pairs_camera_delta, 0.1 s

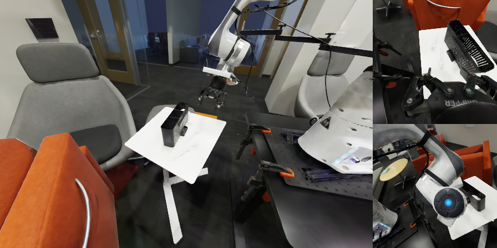R 105 -80 667, -41 91 9, -78 -40 48, 88. Camera 468, 3 -79 -61

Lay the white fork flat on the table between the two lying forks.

position x=-3 y=-1 z=+1 rotation rx=+0.1 ry=-0.2 rz=+0.0
